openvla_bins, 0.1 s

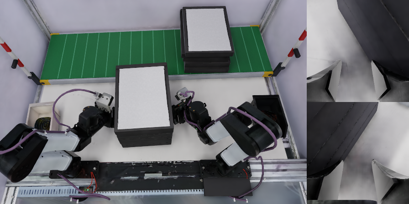R 98 34 1018, -53 -44 72, 82 -49 30, 53. L -174 50 1017, 44 -48 75, 89 33 -31, 53. Camera 953, -4 -46 -89

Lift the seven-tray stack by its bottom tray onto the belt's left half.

128 124 120 128 128 129 166 128 123 119 129 128 128 166
